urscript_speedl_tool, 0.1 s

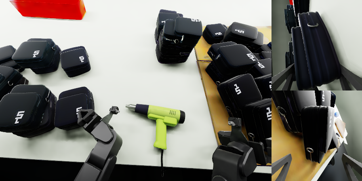R 408 448 67, 84 31 45, 48 -81 -34, 99. L -206 499 156, -74 33 59, 26 94 -20, 79. Base. Camera 547, 0 87 50, 100 0 0

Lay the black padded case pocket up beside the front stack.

speedl(in_tool([0.000, 0.000, 0.000, 0.00, 0.00, 0.00]), a=5) # right
rq_move(1) # right
speedl(in_tool([-0.001, 0.005, -0.008, 0.00, 0.00, 0.00]), a=5) # left
rq_move(52) # left
set_base([0.000, 0.000, 0.00])
